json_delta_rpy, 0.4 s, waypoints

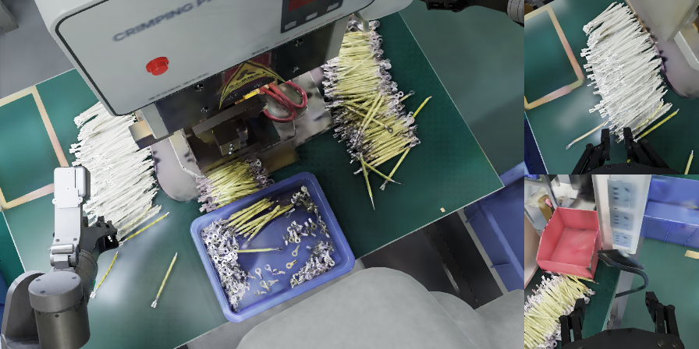R 474 -431 144, 77 32 -56, 38 -93 0, 72. L 375 211 84, 52 -17 -84, -40 -91 -7, 17. Camera 129 47 1061, 20 -10 -98, -45 -90 0

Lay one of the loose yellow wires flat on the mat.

{"left": {"position": {"x": -98.4, "y": -14.9, "z": -30.1}, "rotation": {"roll": 9.1, "pitch": 21.4, "yaw": -14.6}}}
